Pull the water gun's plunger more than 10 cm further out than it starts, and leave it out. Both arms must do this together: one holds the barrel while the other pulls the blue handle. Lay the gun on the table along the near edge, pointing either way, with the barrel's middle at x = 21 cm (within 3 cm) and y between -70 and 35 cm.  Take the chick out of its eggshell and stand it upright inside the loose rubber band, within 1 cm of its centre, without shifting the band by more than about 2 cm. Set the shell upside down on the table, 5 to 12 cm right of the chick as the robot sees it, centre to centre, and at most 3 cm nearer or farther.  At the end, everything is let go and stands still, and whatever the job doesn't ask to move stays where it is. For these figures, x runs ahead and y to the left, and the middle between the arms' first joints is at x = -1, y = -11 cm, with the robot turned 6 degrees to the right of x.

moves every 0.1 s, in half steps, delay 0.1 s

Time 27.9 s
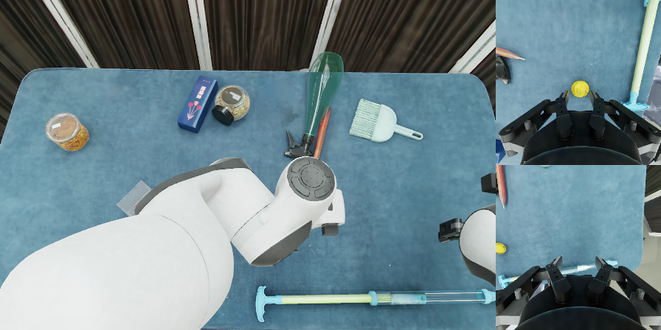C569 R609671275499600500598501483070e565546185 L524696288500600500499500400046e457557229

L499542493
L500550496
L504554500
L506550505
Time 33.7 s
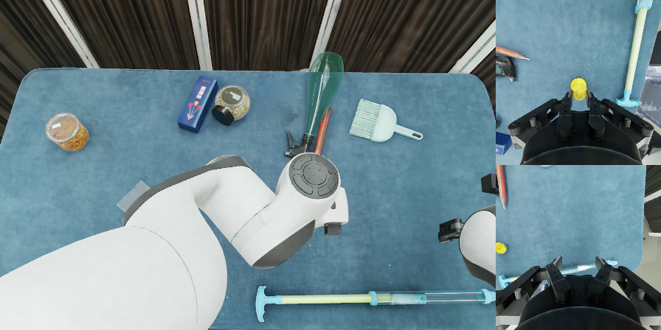C569 R609671275499600500598501483070e565546184 L524690287500600500500500400027e455555225

L487492495
L472486493
L444480487
L416474480
L402470477
L388468473
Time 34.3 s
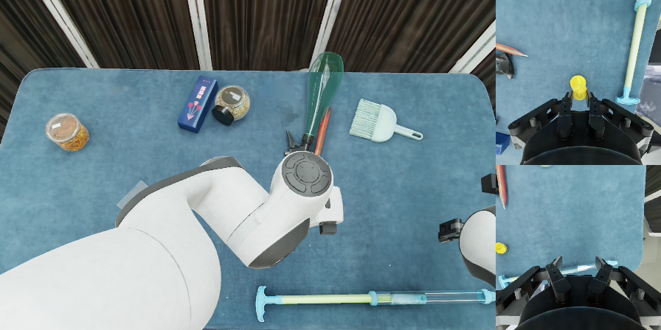C569 R609671275499600500598501483070e565546184 L520690286501600498501498400027e454554224

L382472467
L379476465
L404482469
L404484469
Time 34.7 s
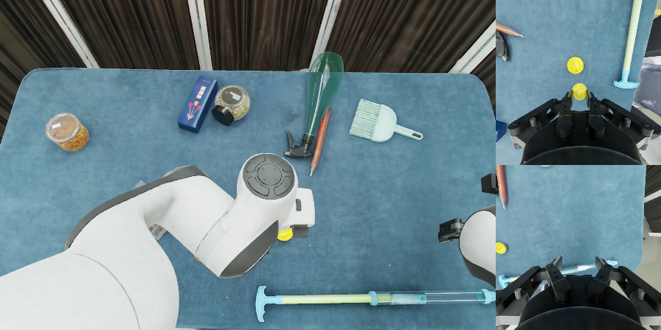C569 R609671275499600500598501483070e565546184 L509688285500600498501498400027e449551218

L402486468
L392488465
L410488470
L408496469
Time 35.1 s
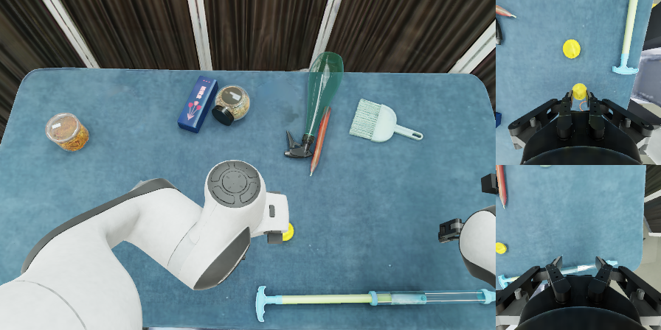C569 R609671275499600500598500483070e565546184 L497688282500600498501498400027e444549213

L406504468
L404510467
L413524469
L426530474
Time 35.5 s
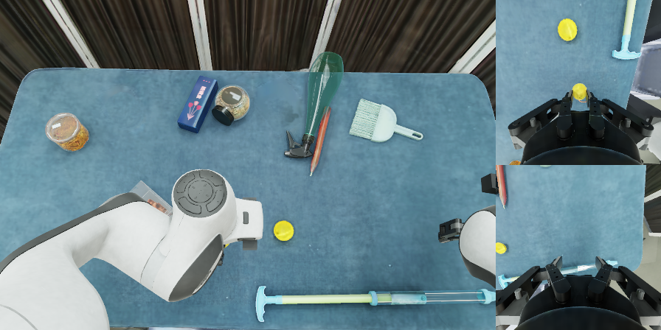C569 R609671275499600500598500483070e565546184 L485690279500600498501498400027e441547209

L443532476
L454530479
L462528483
L469524486
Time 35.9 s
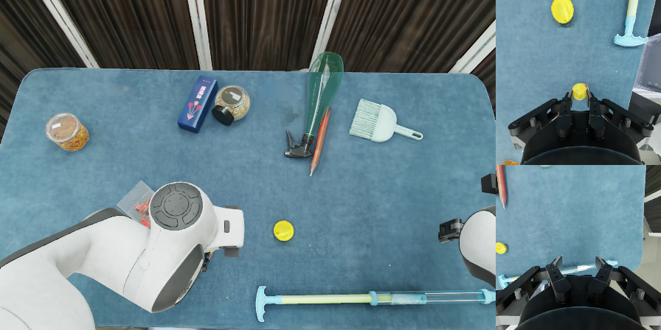C569 R609671275499600500598500483070e565546184 L478694277501600500501500400027e440547209

L472524488
L476524490
L475526492
L475526492
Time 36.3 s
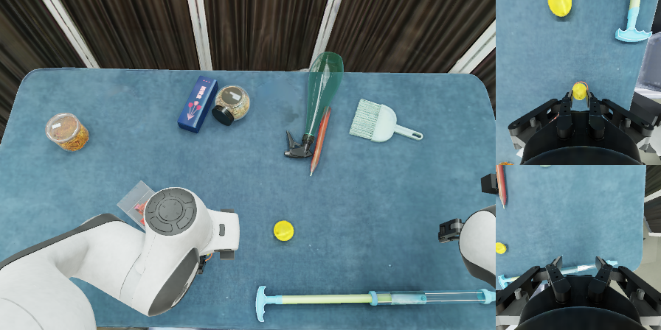C569 R609671275500600500598500483070e565546184 L476697276501600500501500400027e441548210

L475526492
L478520491
L479514492
L481510493
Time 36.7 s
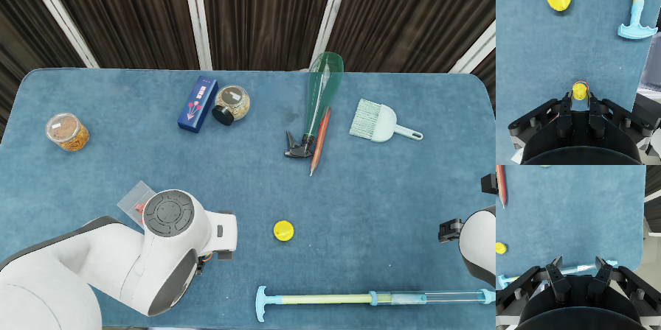C569 R609671275500600500598500483070e565546184 L475699276501600500502500400027e441548213

L483506494
L483504494
L483504494
L487502495
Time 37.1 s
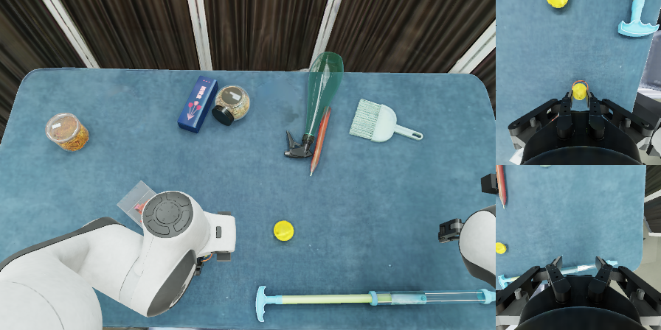C569 R609671275500600500598500483070e565546184 L474700276501600499501499400027e441548213

L493500496
hold
hold
hold
